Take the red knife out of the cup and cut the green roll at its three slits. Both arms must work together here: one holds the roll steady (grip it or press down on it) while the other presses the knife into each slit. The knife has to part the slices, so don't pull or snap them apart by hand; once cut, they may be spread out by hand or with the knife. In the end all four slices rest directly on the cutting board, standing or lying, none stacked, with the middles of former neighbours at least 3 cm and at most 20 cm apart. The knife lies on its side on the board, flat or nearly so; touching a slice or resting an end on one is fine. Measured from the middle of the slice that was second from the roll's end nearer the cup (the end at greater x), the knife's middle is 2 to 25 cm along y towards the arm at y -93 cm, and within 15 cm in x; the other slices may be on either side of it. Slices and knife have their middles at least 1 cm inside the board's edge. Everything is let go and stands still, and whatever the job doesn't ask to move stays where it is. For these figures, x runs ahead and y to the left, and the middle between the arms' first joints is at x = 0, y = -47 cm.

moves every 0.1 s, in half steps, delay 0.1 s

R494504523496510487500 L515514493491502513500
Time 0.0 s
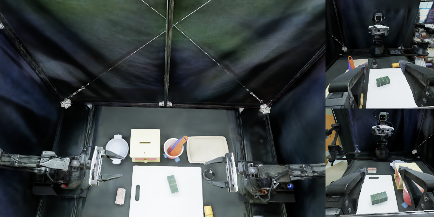C565 R545739289400500498498498600061 L465738294600495496495495400062

R489510547492518475500 L528528489483502526500
R486504563488524468495 L539530484477502534500
R487502567488526468495 L542526479475502535500
R488498564486524467494 L542524479477500534500
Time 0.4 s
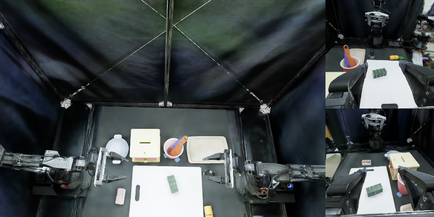C565 R543743297402520508509502600057 L470746292599515495497484401062

R488498562484524467500 L542524479478498536500
R489498560482524468500 L542522479478496536500
R490500557482522468500 L542522479481492535500
R490500557482520468495 L540522479487492533500
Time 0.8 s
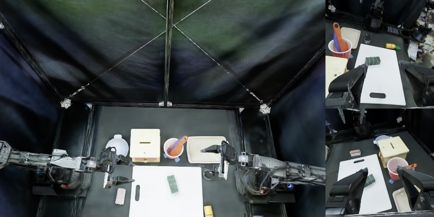C565 R541746307411543518523508597054 L476753289592538493507466406062

R490500557480520469495 L541522483493492533500
R492500555477518467495 L541522485492490534500
R493500552477516467500 L541520483487486533500
R492498550476516470500 L542520481487484533500
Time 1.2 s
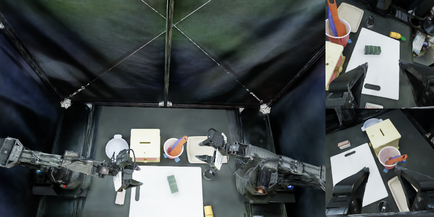C565 R539749317426564519536514592047 L483760287581558496522464410062

R492498550476516470500 L542518481489484533500
R492498549474514470500 L540520481490482530500
R493500546474512470500 L540518481492478530500
R495500544473510473493 L540518481494476529500
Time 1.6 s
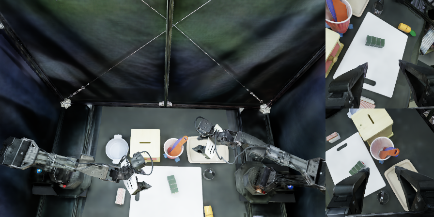C565 R538753325443581512546519586047 L489767284566575502542465416062

R494498542471510473493 L540516481494476529500
R494500542469508474494 L538518482496474526500
R495500539469506474500 L539518484497472526500
R496500535469502474500 L538516482499472523500
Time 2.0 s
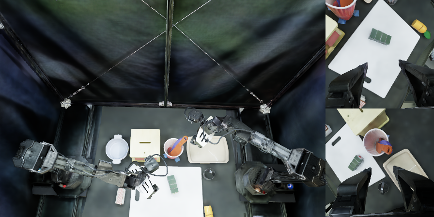C565 R537757331460592497555526580039 L496774282548587510563474427062

R495500531468500476500 L539516484501470523500
R494500527468498476495 L537514484502468520500
R494498527466496479495 L537512484504468520500
R494498523466494479495 L537510484505466517500
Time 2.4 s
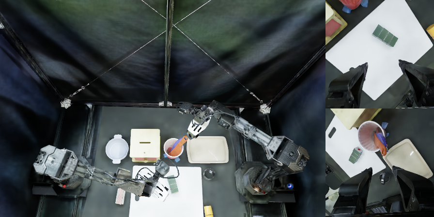C565 R536761336477595477559532574034 L502781280530594519580487441062

R495496518467492481500 L536510487507464515500
R496498516467488481500 L535510485508464512500
R497496511468486483500 L536508487510464512500
R499496509468484483500 L535506485509464510500
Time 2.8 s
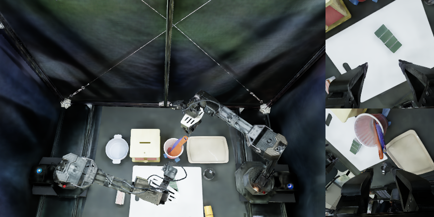C565 R535765338494589455560539570032 L508788278512595529592500462062

R497494505468482483500 L533504486511462507500
R496494501468480485494 L532504488512460505500
R498492499470478484494 L532504488511460503500
R499486498481486493500 L532502488510460499500
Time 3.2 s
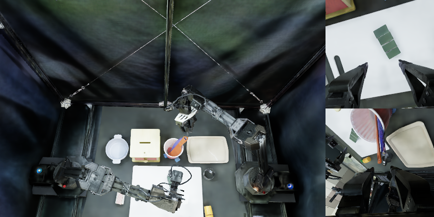C565 R534769339511577438559545567027 L513795276497593537599509486062

R501480498494492500500 L532498488511462496500
R499474498502496506500 L520484492507476496500
R499474498502498506500 L518480490506478492500
R501472496502498506500 L520482490505476490500
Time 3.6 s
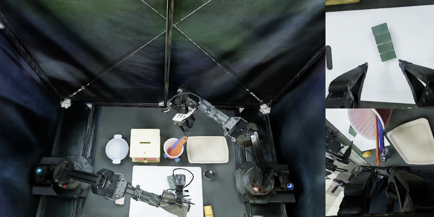C565 R534770339515574435558547566026 L517800276488590541599510505062

R501474496502498506500 L520482490505476490500
R501478498504498505500 L512476492503484491500
R502478499504500505500 L513472494503486489500
R502482499 L513472494503484489500
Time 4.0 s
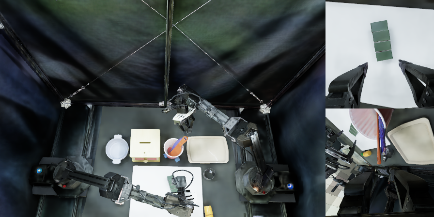C565 R534768339514575435557547567026 L520803275485589542598508517062

R502488499 L515474493502482487500
R500494500 L513474494502482487500
L515472493502484487500
L511468495501490489500
